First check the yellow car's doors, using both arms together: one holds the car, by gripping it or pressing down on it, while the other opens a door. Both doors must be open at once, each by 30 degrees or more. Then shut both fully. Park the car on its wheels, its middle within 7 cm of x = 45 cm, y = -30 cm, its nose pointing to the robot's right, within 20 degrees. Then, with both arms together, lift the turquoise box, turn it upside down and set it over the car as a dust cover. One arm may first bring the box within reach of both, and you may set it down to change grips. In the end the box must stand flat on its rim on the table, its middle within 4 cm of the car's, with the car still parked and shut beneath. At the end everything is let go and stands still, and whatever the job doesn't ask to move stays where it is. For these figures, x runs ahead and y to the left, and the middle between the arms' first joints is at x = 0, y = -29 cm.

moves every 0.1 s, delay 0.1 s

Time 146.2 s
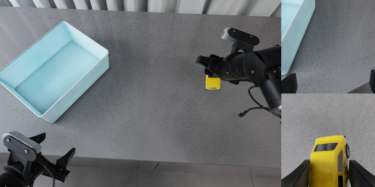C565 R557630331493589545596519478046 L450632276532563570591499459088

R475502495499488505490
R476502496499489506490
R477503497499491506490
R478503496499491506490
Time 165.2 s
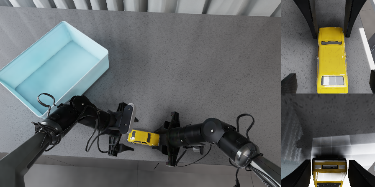C565 R514666285440580506487498401044 L498659288564576490487498401088

R500499500500500501488
R500499500500500500488
R500499499500500500494
R500499500500500500494
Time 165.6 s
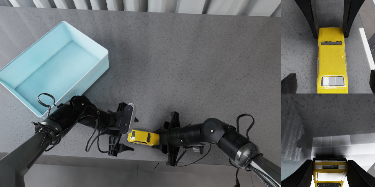C565 R514666286440580506487498401042 L498659288564576490487498401088

R501500500500500500494
R501500500500500500504
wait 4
L501502498
L502505496500501500500
L505509493
L507511491500502499500
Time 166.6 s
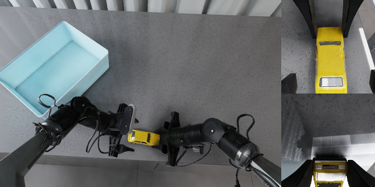C565 R514666285440580506487498401042 L498660287564576489487497401088

L508513490
L508513489
L506510490500501500500
L504508490
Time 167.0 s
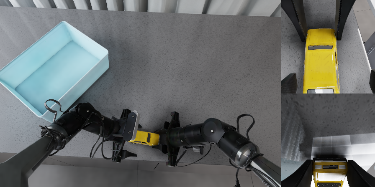C565 R514666285440580506487498401042 L501664283564576489486497401088

L502505490
L501503490
L502501491
L504501490
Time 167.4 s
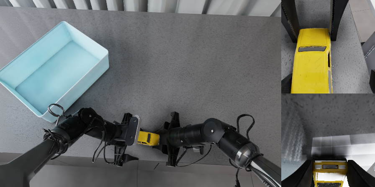C565 R514666285440580506487498401042 L502666281564576489486497401088

L506501489
L508501489499503500500
L509501488499503500500
L510501488499503500500
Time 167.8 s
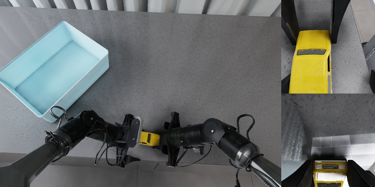C565 R514666285440580506488498401042 L503667281564576491488499401088

L510501487498504500500
L510499487498504499500
L509497494498505499500
L509496500498505499500
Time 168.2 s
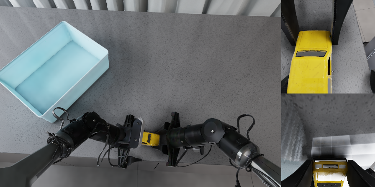C565 R514666285440580506487498401042 L504668281563577493489499401088

L509495501498505499500
L508495500498505499500
L506496498498505499500
L506496497499505499500
